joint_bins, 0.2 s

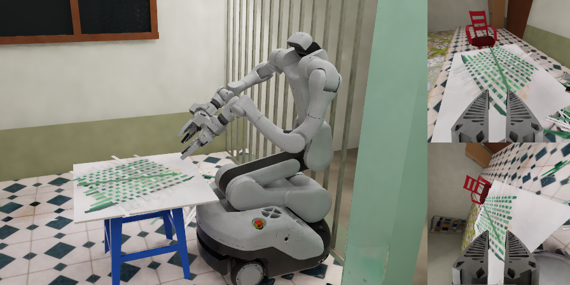R joints -123 -65 24 -134 132 6 -25, 488 -283 143, 79 24 -56, -42 -45 -79, 48. L joints 59 -1 30 -120 -59 79 63, 539 -77 134, 68 -25 -69, -35 -94 0, 49. Camera 1017 1619 835, -33 -88 -34, -94 35 0

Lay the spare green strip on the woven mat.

done
